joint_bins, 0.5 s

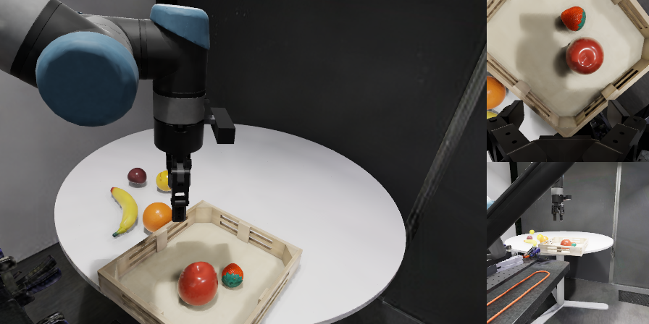R joints -216 -89 122 -122 -90 6, 429 -143 200, -1 0 -100, -67 -75 1, 85. Camera 107 -471 528, 75 47 -47, 58 -81 11

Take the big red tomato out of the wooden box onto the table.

113 158 135 88 129 113 255
